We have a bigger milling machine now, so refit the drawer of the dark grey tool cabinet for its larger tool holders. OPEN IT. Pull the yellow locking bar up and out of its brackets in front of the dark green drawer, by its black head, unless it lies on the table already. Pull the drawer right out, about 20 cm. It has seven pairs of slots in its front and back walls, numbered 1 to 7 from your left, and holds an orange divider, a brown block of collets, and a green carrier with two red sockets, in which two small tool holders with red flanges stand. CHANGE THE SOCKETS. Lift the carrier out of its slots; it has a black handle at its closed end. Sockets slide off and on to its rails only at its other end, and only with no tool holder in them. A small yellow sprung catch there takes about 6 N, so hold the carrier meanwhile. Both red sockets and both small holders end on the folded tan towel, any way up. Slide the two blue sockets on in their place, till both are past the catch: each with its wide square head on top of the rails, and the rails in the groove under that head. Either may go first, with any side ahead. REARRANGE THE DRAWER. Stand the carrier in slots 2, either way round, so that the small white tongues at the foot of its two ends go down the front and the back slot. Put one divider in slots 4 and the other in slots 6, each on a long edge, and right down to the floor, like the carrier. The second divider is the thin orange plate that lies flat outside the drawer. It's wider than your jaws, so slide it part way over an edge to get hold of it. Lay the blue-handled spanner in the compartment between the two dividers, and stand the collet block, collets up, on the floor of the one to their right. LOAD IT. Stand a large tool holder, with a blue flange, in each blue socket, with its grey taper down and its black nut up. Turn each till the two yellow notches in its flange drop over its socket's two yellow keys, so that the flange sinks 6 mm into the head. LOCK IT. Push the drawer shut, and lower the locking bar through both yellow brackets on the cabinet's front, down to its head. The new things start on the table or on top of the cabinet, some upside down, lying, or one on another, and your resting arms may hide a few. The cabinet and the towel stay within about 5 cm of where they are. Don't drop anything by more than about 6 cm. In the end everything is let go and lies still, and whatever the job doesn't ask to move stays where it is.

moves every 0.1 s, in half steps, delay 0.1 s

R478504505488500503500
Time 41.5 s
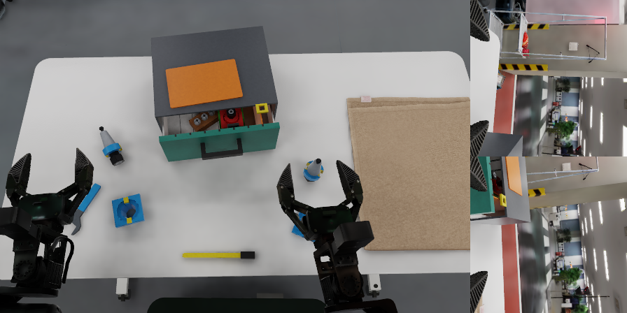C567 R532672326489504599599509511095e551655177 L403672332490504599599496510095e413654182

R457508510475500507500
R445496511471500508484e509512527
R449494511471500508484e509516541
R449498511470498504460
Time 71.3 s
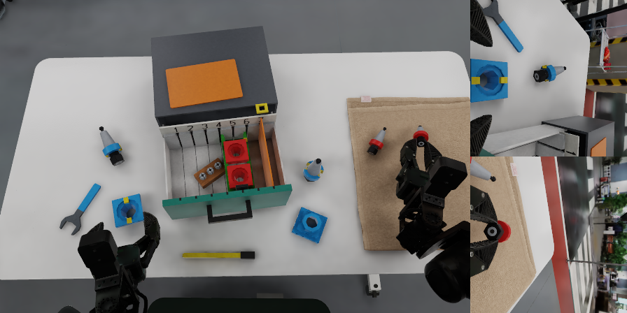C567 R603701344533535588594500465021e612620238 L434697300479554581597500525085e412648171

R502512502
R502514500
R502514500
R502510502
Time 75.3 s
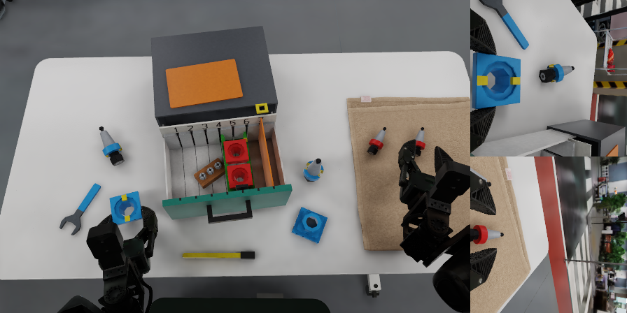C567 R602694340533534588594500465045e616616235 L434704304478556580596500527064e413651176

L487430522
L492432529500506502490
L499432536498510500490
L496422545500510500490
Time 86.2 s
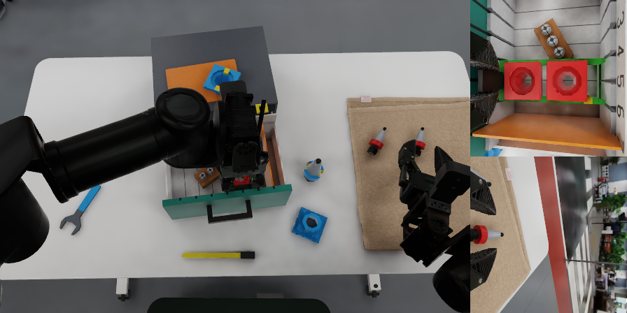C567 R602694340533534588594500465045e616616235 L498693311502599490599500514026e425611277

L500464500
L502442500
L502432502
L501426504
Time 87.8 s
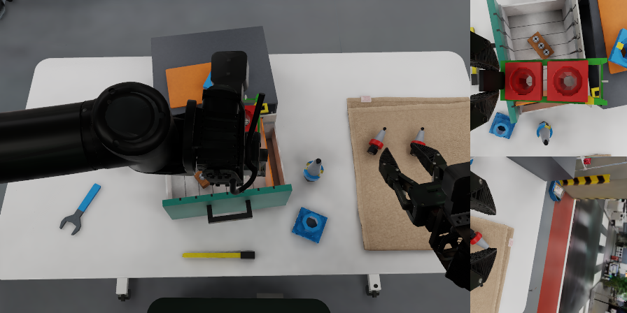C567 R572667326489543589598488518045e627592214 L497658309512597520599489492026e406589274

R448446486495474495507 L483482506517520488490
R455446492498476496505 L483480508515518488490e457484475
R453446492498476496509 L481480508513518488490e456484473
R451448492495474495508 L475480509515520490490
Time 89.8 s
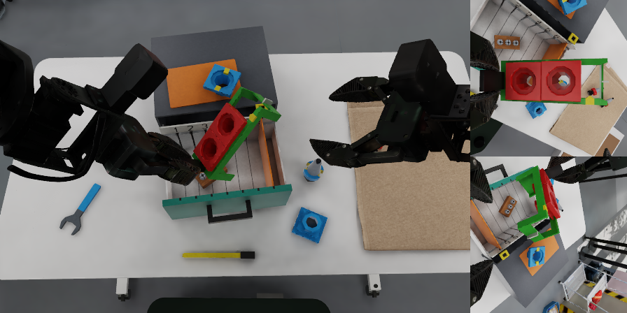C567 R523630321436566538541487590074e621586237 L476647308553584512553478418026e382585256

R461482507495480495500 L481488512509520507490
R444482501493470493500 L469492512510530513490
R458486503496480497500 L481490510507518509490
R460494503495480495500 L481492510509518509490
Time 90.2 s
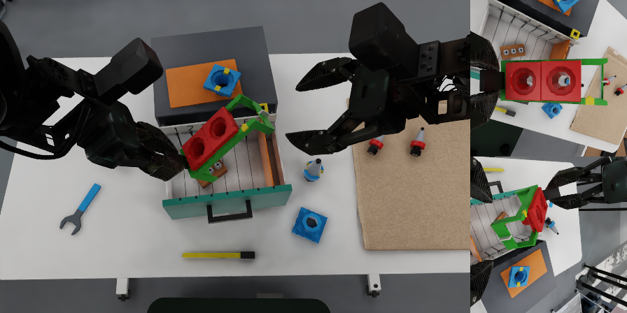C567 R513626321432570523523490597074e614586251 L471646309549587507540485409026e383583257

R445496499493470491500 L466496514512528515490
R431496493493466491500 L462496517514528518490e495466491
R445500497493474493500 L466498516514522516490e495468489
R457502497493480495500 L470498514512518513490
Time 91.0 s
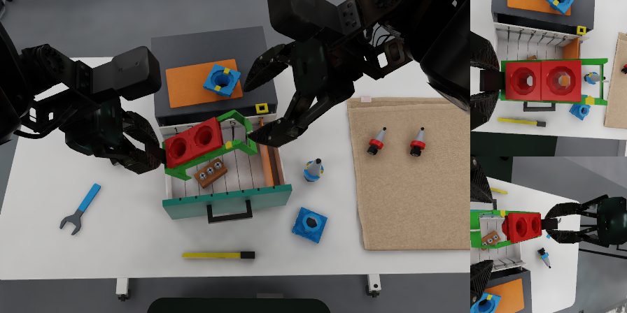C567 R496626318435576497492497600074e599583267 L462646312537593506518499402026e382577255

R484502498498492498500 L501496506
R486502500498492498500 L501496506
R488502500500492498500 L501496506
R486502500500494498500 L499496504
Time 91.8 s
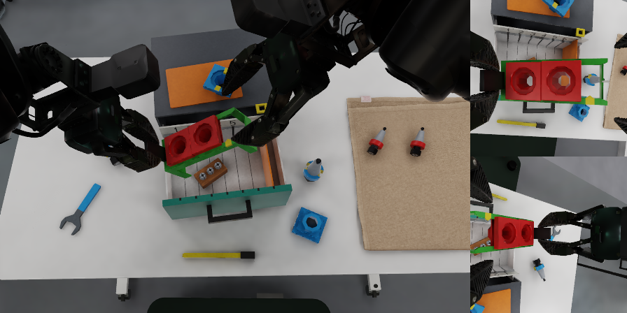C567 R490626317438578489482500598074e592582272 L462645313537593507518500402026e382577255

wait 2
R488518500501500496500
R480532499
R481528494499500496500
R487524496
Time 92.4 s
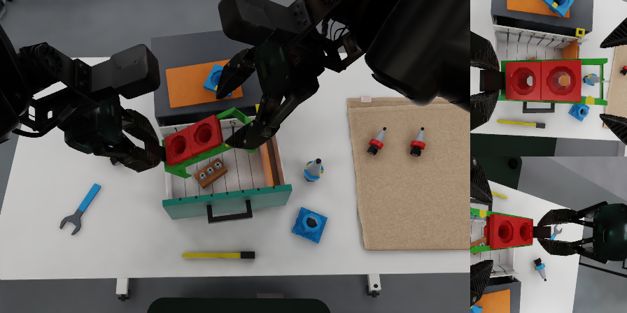C567 R488630317440579490482500598074e590583273 L462645313537593507518500402026e382577255

R485522496
R485524494
R487520496
R492514497
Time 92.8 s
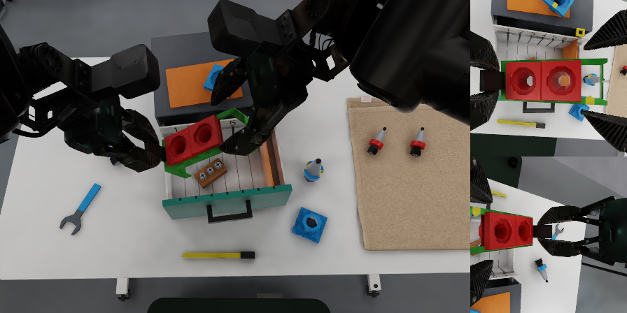C567 R485634317440579490483500599074e588585274 L462645313537593507518500402026e382577255

R494512497
R492512497
R492514497
R494514497
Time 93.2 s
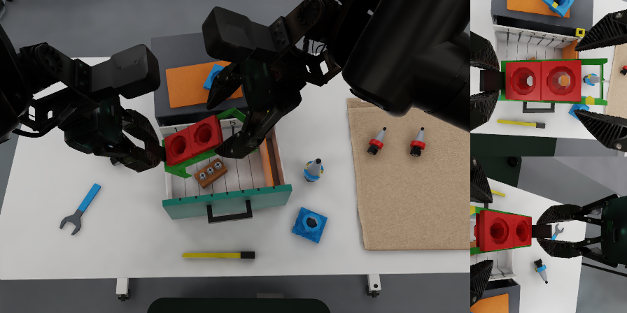C567 R483636317440579490483500599074e587586274 L462645313537593507518500402026e382577255

R496510499
R498504498
R498502500500500500460
R498500500500500500460
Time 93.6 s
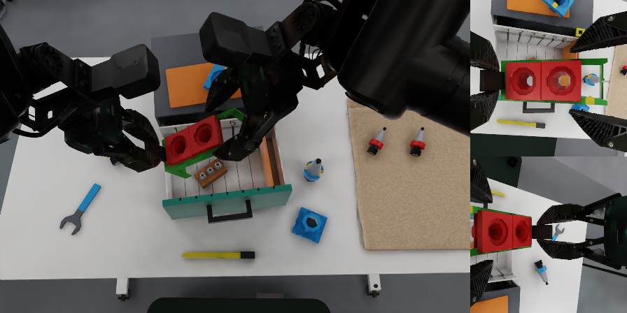C567 R483637316440579490483500599071e587587274 L462645313537593507518500402026e382577255

R500500500500500500460
R500500500500500500460
R500500500500500500460
R500500500500500500460
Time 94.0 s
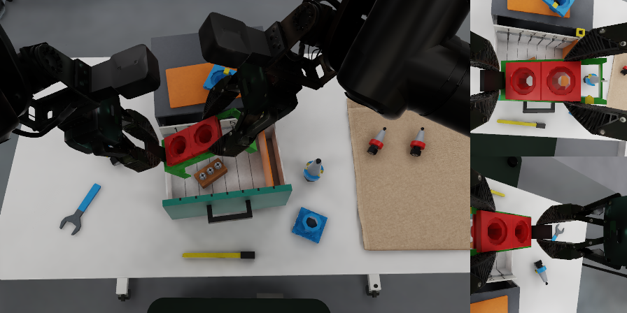C567 R483637316440579490483500599052e587587274 L462645313537593507518500402026e382577255

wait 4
R516492502
R533482506
R545474508
R546472510
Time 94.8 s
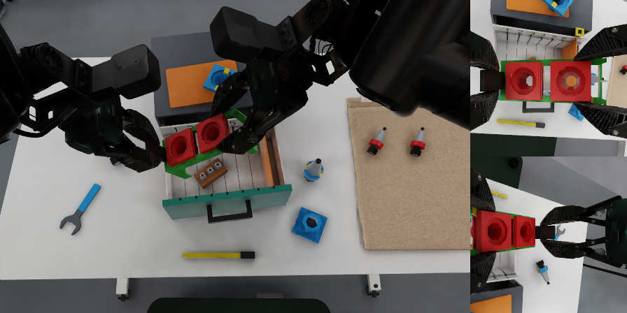C567 R488635317440579489483500598052e590585273 L462645312538592506517500402026e382577255

R548472510 L496502501
R546470510 L496502501
R552466510
R558464511
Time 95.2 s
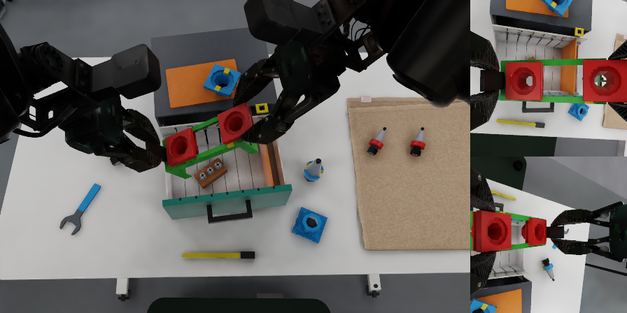C567 R496630318440579489483500598052e595583269 L462645312537593506518500402026e382577255

R560462513
R560462515
R544480513504516501490
R530500512506532503490
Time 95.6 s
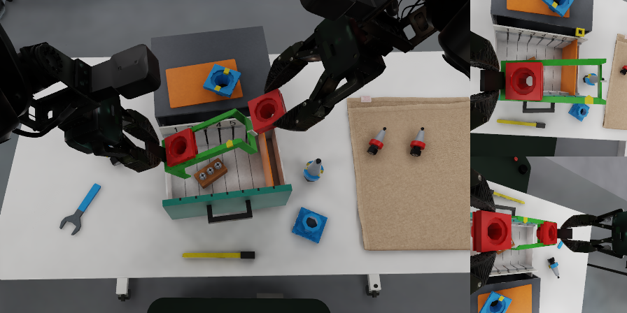C567 R508623321440579491485500599052e601581265 L462645312537593506518500402026e382577255

R529520502505536505490
R537532505505536507490e543538458
R547544504505534505490e544544452
R547550502505532507490
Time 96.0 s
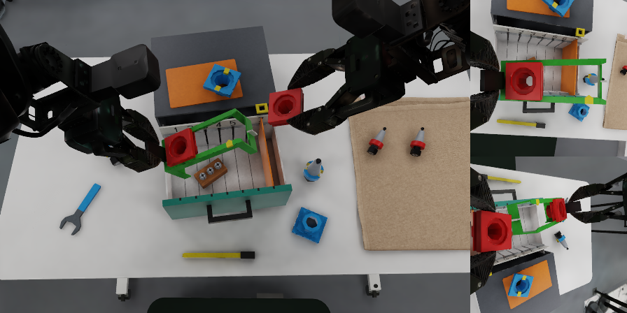C567 R517629324437577514515495599052e610586256 L462645313537593506518500402026e382577255

R530534500503520506490
R530536496501518504490
R536542499505524505490
R540546497502524504490
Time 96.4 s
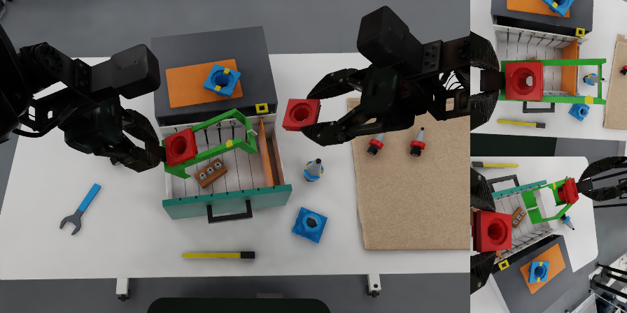C567 R524638325438573527532493594052e616590247 L462645313537593506518500402026e382577255

R535546493503522506490
R538548495505524507490
R543556492501522506490
R541556489501520506490
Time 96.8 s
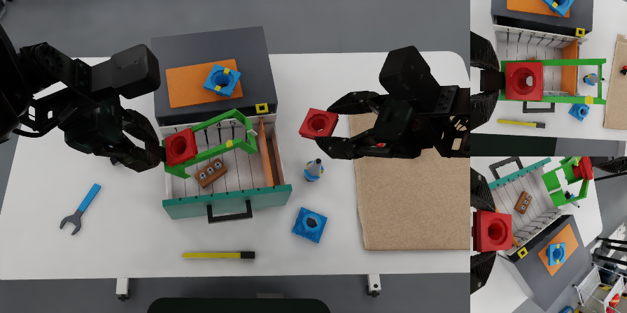C567 R532646325440570538547492588052e621592237 L462645313537593506518500402026e382577255

R543556490503524506490
R545560486503524506490
R543560487503522508490
R544562484503522508490
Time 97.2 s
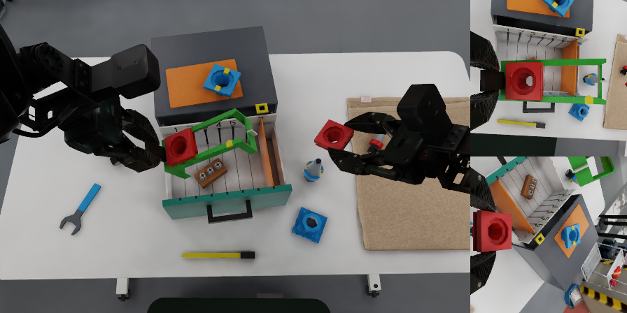C567 R541656324444566550561491579052e625592227 L462645313537593506518500402026e382577255

R546562484503524506490
R527540487501514504490
R527540489501512504490
R538544495505518505490
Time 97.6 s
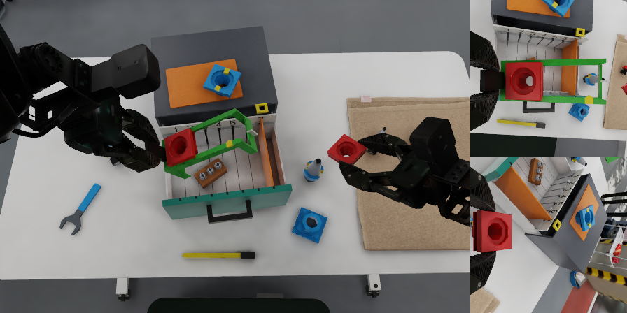C567 R548666323449562560572492569052e627591219 L462645313537593506518500402026e382577255

R553562487503524506490
R531540488502514504490
R533540490502514504490
R542542497507520505490
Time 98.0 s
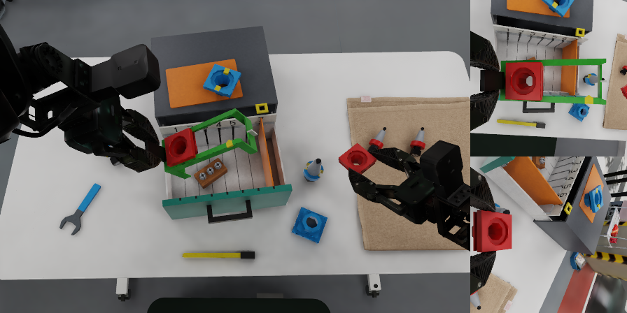C567 R556674321455558568580493559052e627592217 L462645313537593506518500402026e382577255

R553562487503524506490
R551560488505524507490
R551558489507526507490
R545554490505522505490
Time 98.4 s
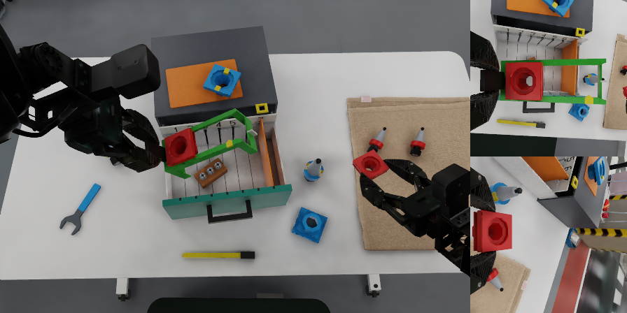C567 R566684321465552578590494544052e627595216 L462645313537593506518500402026e382577255

R541552493505524507490
R542546497509528507490
R531540492505520505490
R522532495507522505490
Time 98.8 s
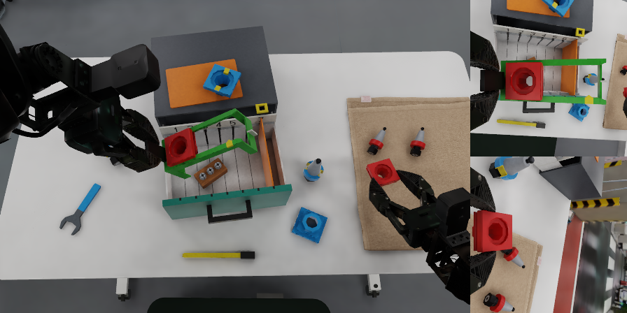C567 R574693320477547585596497527052e625602218 L462645313537593507518500402026e382577255

R523526503509530507490
R505526495505518507490
R501522496502506502490e493526495
R502518500e495520493
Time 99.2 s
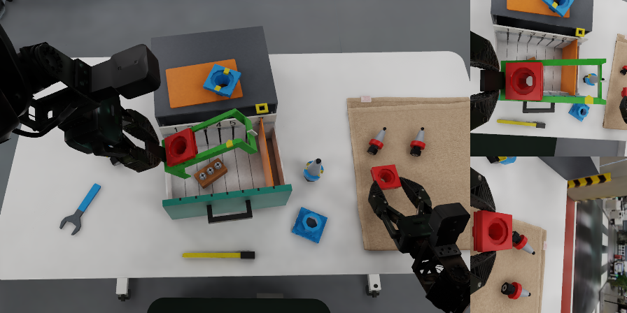C567 R578698320489542590599500513052e623609220 L462645313537593507518500402026e382577255

R500518500
R501508504
R498508502
R498510502
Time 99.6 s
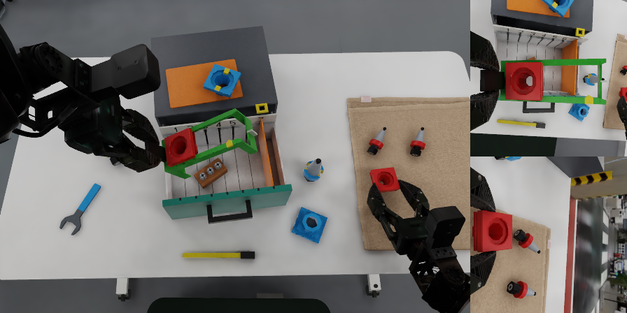C567 R578701320490542590599499512052e622612219 L462645313537593507518500402026e382577255

R498514502
R500514500
R498508500
hold
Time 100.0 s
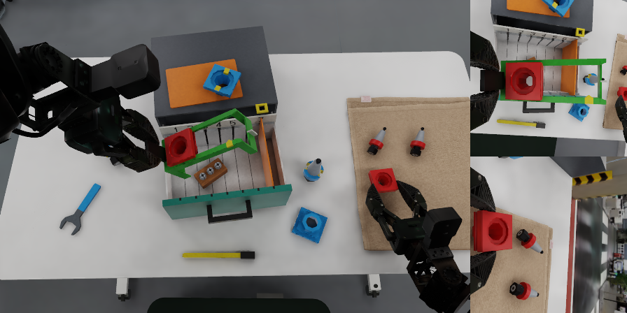C567 R578704320490542590599499512052e621614220 L462645313537593507518500402026e382577255

hold
hold
hold
R498500500500500500524
R500500500500500500524
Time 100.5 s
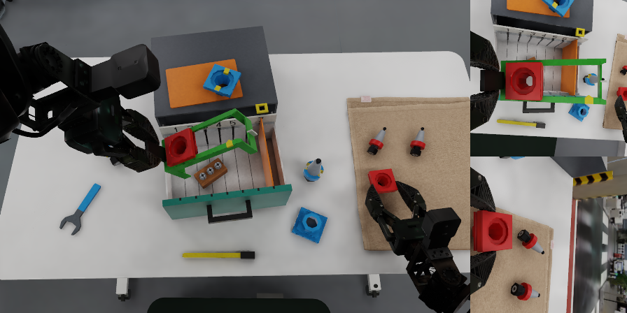C567 R578704320489542590599499512052e621614220 L462645313537593507518500402026e382577255

R500500500500500500522
R500500500500500500511
hold
hold
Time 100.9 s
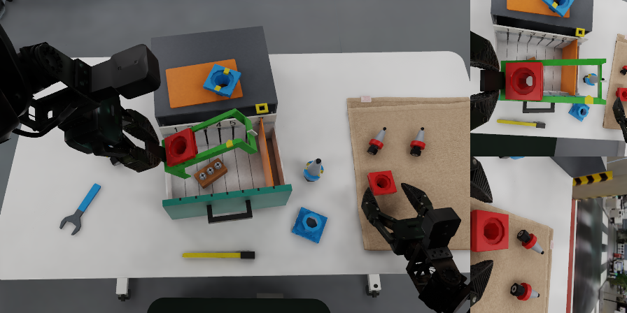C567 R578704320489542590599499512074e622613219 L462645313537593507518500402026e382577255

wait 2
R501478492
R502456482
R503446477
R499446478
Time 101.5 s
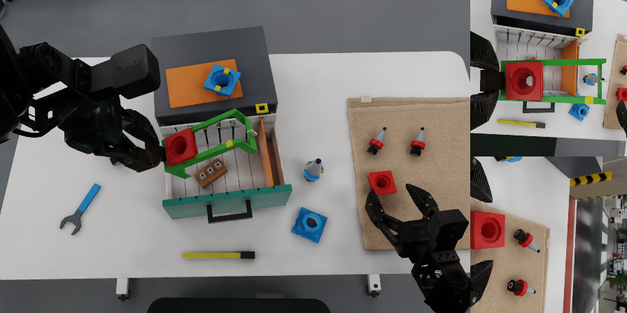C567 R579699318490542590599499512074e623609218 L462645313537593507518500402026e382577255

R490452485495484495500
R481458490493470489500
R471444498496468486500
R455434496496466486500
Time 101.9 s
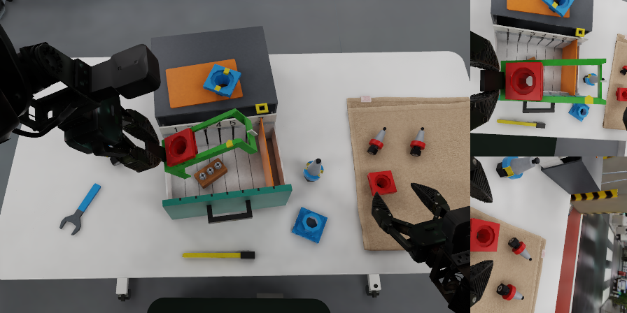C567 R576690314480546586597495526074e626597214 L462645313537593507518500402026e382577255

R439418498494464487500
R434406500496466486500
R424398502498468488500
R422400502497468490500
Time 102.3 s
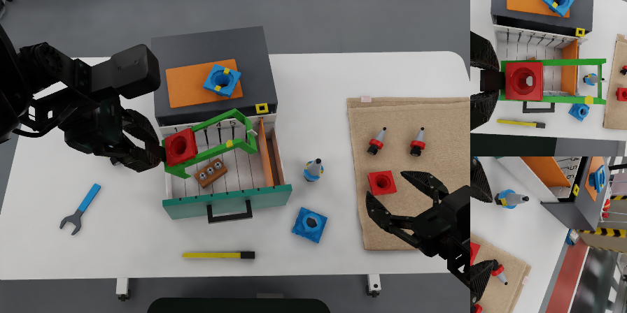C567 R562673312463554575585487551074e628585210 L462645313537593507518500402026e382577255

R420398504497470490500
R422398506499472490500
R418400506501470492500
R418400508501470492500
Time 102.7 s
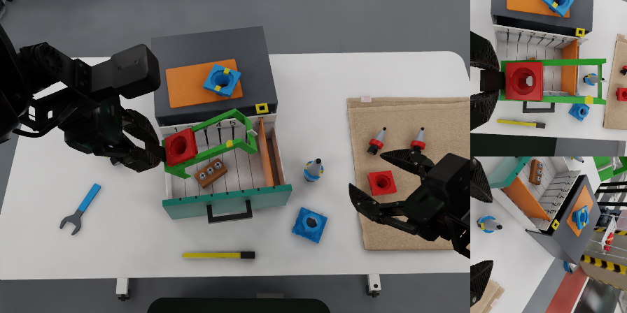C567 R547655312452560564571484569074e627582211 L462645313537593507518500402026e382577255

R418402508499472492500
R417400511499472492500
R413406511499470492500
R411406515499470494500
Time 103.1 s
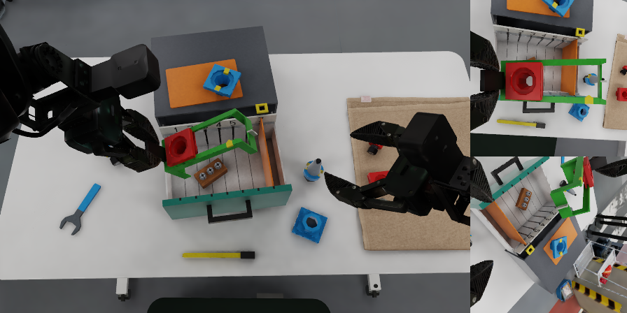C567 R532641312445565552556483581074e625588222 L462645313537593507518500402026e382577255

R407412514497468494500e440558645
R405420514495466495500e424532647
R413440513496468497500
R425460512495472495500
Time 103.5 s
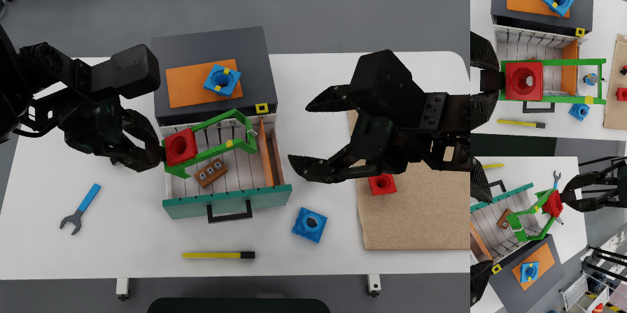C567 R514626313437570535534485593074e614596248 L462645313537593507518500402026e382577255

R438476506493478493500
R436488506493476493500
R432500507493472493500e450464551
R442508503493478495500e458468538
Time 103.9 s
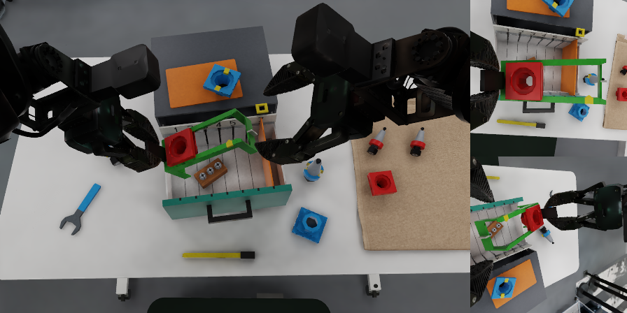C567 R498622314435574517513489599074e602592264 L462645313537593507518500402026e382577255

R448518505493480495500
R444526505491476493500
R446530503491478493500
R458528503493484495500
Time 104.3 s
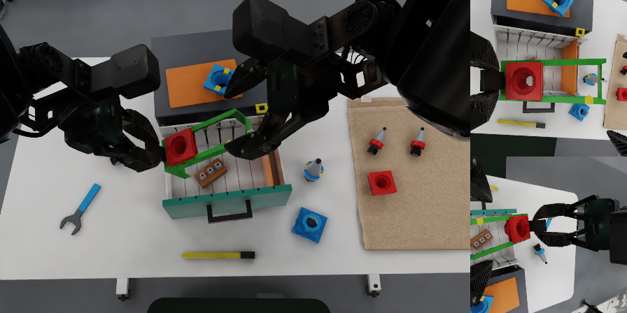C567 R488625315436577504498494600074e594588270 L462645313537593507518500402026e382577255

R470526502495486495500
R476522501496488497500
R480516503496492499500
R484514502498494498500
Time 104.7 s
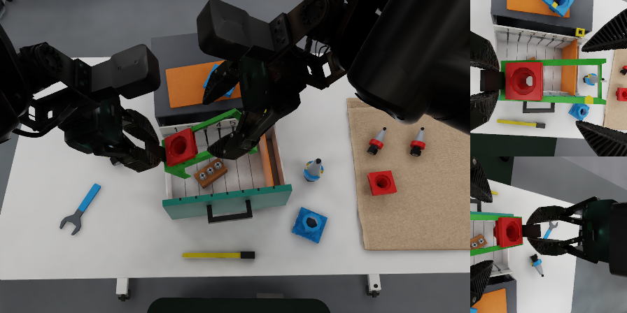C567 R481630315438579494488498599074e586588275 L462645313537593507518500402026e382577255

R488512502500494498500
R488510502498496498500
R490508501498496498500
R488508502498494498500
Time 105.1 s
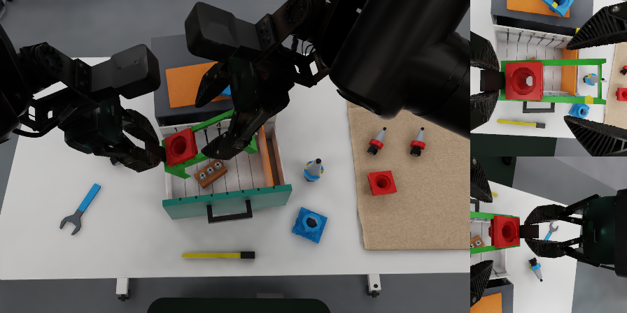C567 R479632315440579491485499599074e584588276 L462645313537593507518500402026e382577255

R490508501
R494504501
hold
hold
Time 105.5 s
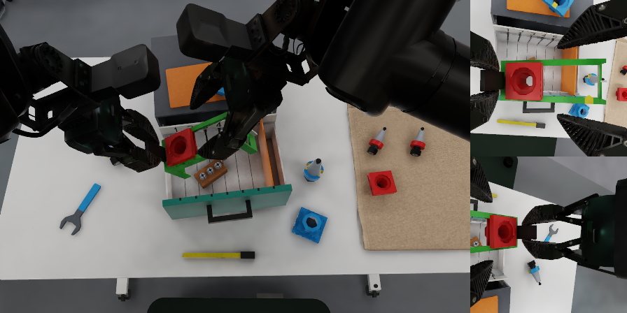C567 R477633315440579489483500599074e582588277 L462645313537593507518500402026e382577255

hold
R494518499
R488534498501498504500
R489532493
R491526495
R488520498
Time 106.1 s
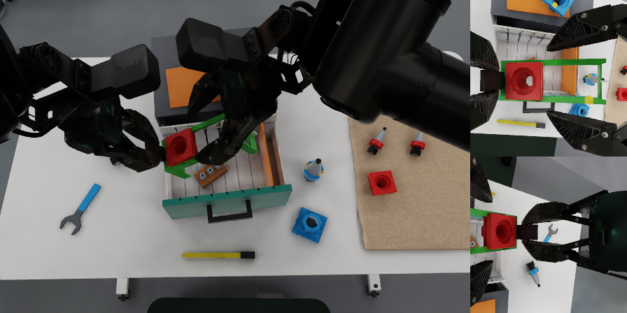C567 R475638315439578489482500598074e582591277 L462645313537593507518500402026e382577255

R487520496
R492518497
R494512499
R494512497
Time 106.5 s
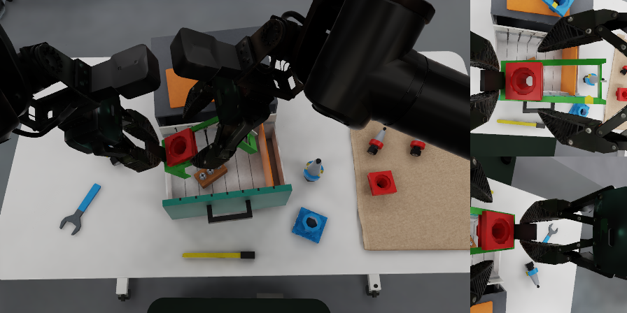C567 R473641315439578489482500598074e580593277 L462645313537593507518500402026e382577255

R492512497
R492514497
R494512499
R498506498
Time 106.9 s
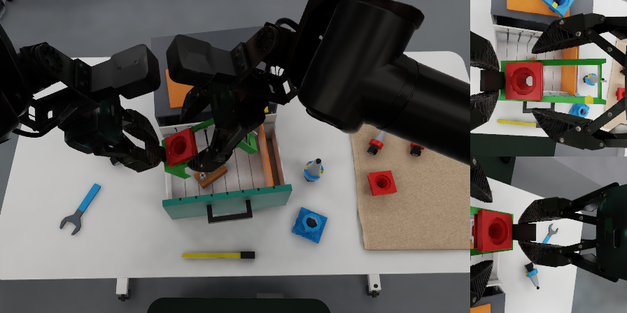C567 R472643314439578489482500598074e580594277 L462645313537593507518500402026e382577255

hold
R500502500500500500460
R500502500500500500460
R500500498500500500460
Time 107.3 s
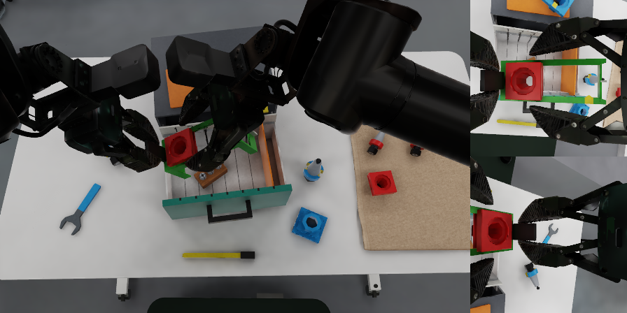C567 R472644314439578489482500598061e579594277 L462645313537593507518500402026e382577255

R500502500500502500460
R500502500500500500460
R500502500500500500460
hold
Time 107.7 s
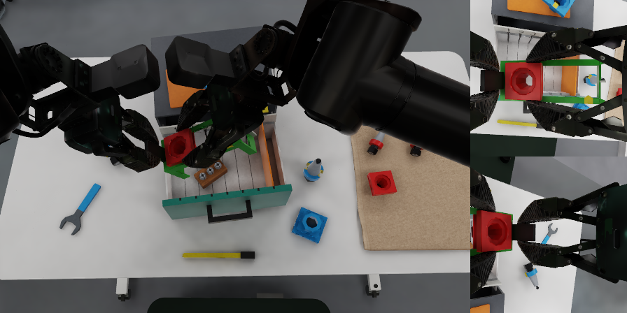C567 R471644314439578489482499598052e580594277 L462645313537593507518500402026e382577255

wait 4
R516492502
R533484506
R550472512
R558466515 L494502503
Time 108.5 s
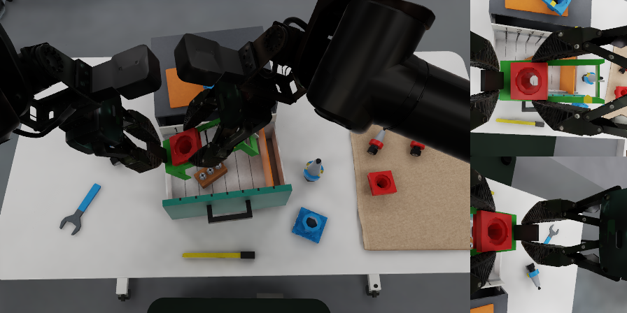C567 R476642314439578489482500598052e583593276 L462645312538592506517499402026e382577255

R560462515 L496502502
R558460513
R552462512
R546464510
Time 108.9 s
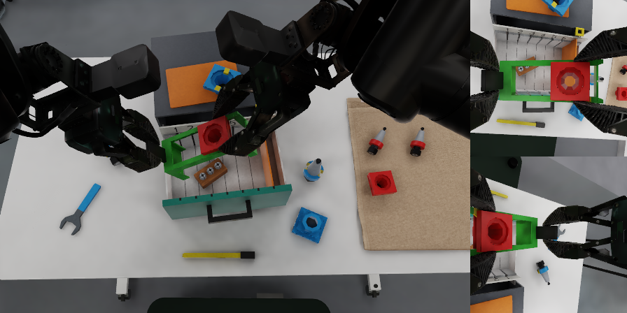C567 R488637317439579489483500599052e590590272 L462645312537593506518500402026e382577255

R541466509
R541466509
R547462508
R554458509
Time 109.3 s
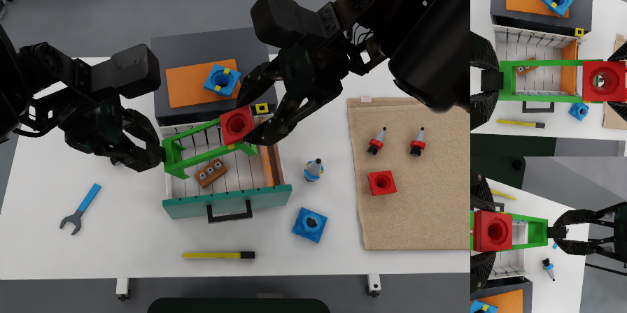C567 R497632319439579489483500599052e596587269 L462645313537593507518500402026e382577255

R558456513
R558456515
R556470513505516505490e538506467
R551482508507530509490e552516451
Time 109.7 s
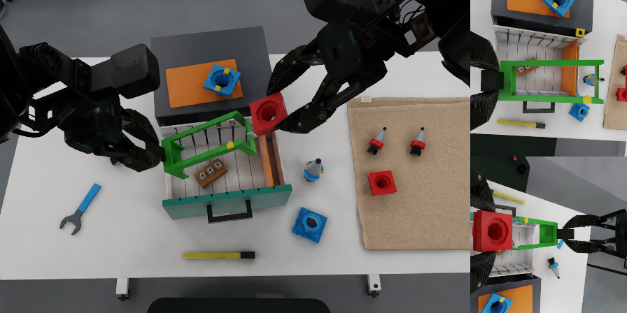C567 R511624322438578493488499599052e604586262 L462645313537593507518500402026e382577255

R551506491507534511490
R551520488509534511490
R550538482507532509490
R546544478505530507490
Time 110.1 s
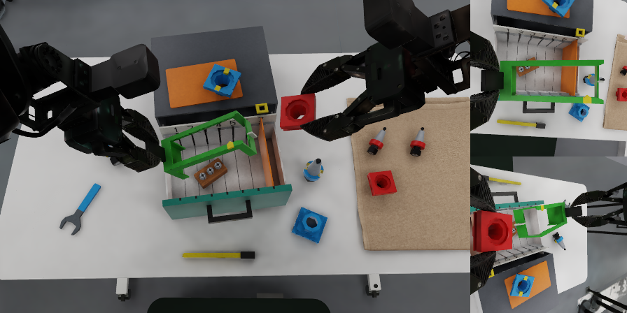C567 R522629321433573515514493599052e615589249 L462645313537593507518500402026e382577255

R532534482503520506490
R530534482505518505490
R534542484507524507490
R536546479503522508490
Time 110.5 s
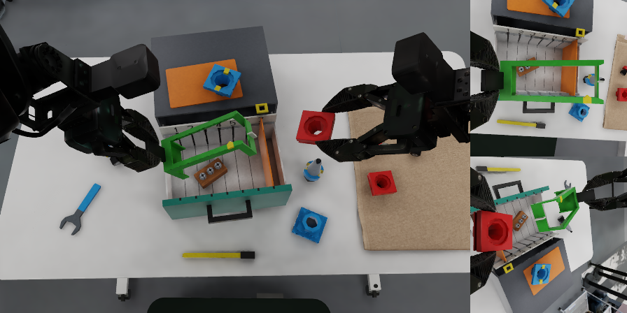C567 R528637319434570527529491595052e621591237 L462645313537593507518500402026e382577255

R533546478503522508490
R538550479505524507490
R537552475503522506490
R537552475503522506490
